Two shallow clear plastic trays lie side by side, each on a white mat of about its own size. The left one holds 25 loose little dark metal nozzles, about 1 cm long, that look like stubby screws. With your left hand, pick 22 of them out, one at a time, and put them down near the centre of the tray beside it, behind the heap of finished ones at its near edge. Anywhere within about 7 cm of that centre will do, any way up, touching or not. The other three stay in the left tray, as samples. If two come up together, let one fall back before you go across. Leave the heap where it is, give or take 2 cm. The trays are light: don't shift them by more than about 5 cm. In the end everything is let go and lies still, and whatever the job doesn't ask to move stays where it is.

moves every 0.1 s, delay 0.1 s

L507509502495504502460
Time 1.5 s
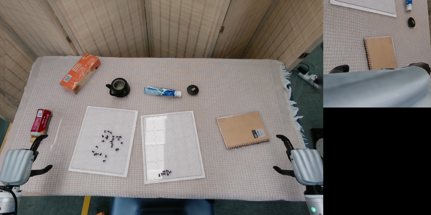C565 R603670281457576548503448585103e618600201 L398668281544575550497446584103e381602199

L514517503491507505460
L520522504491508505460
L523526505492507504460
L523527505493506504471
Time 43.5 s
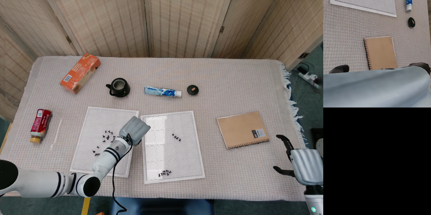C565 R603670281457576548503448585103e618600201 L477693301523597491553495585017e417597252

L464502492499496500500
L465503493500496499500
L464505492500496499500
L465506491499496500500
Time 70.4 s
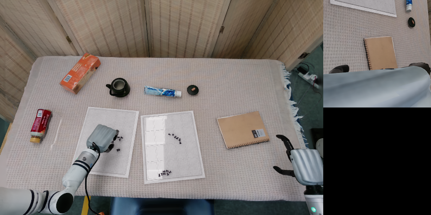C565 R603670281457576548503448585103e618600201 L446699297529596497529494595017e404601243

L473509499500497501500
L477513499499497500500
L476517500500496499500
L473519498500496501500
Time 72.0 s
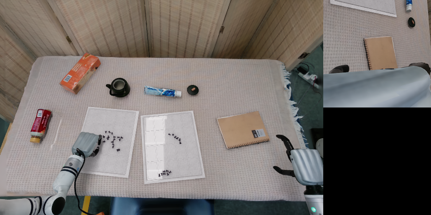C565 R603670281457576548503448585103e618600201 L426716296531595501515494599017e399614235

L499502499
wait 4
L498500500
L497500499
L497500499
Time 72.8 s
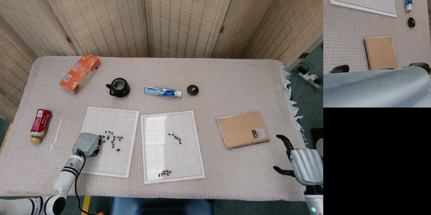C565 R603670281457576548503448585103e618600201 L426717296531595501515494599017e400615235

L497500500
L498500501
hold
hold
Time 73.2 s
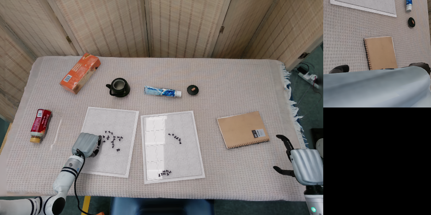C565 R603670281457576548503448585103e618600201 L426717296531595501515494599017e399615235

hold
L499501500500499500495
L500502500500499500495
L500502500500500500495
L500503499500500500495
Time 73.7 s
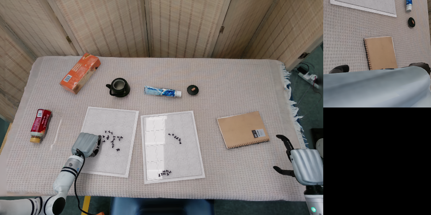C565 R603670281457576548503448585103e618600201 L425717296531595501514494599017e399616235

L500502499500500500495
L501502499499500500495
L501494499499508500495
L502486500499516500500
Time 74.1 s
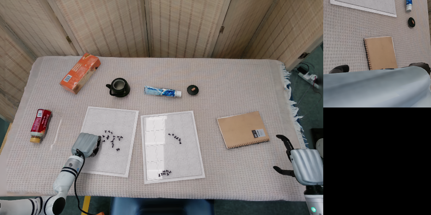C565 R603670281457576548503448585103e618600201 L426717296532595500517495598007e399615235

L495471503501519502500
L495460503501519502500
L495474503501511502500
L496491503501503502509
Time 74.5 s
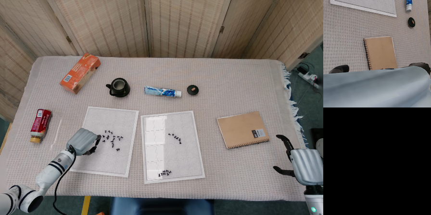C565 R603670281457576548503448585103e618600201 L426707296531595492539495592007e397604236

hold
hold
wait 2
L521486501500502501500
L542474502501504502500
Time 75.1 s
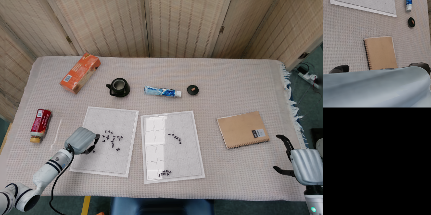C565 R603670281457576548503448585103e618600201 L426705296529595491541496591007e397601237

L555466503501505500500
L552467502500505500500
L546479502501504500500
L541491502501504500500
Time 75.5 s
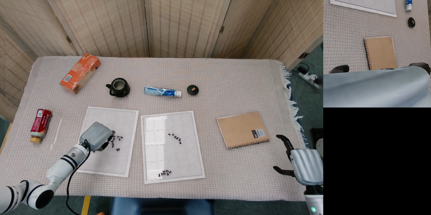C565 R603670281457576548503448585103e618600201 L446693297525596491547495588007e402592242

L539499499500503499500
L529499499
L529501499500502500500
L533502501500503501500
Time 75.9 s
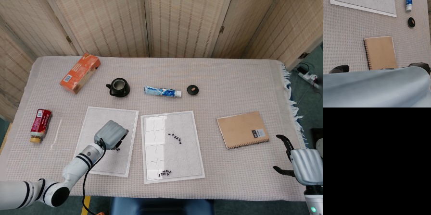C565 R603670281457576548503448585103e618600201 L458692298524597491551495586007e408592247

L542501500500504500500
L528501499
L529503499500503499500
L532506501500503500500
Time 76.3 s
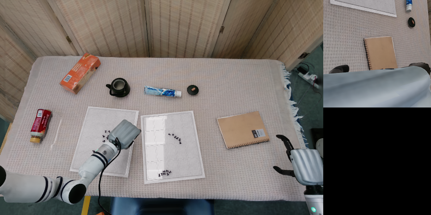C565 R603670281457576548503448585103e618600201 L471693298523597491554496584007e416594251

L540506500501504500500
L528504499
L527506499500502500500
L531509502500502501500
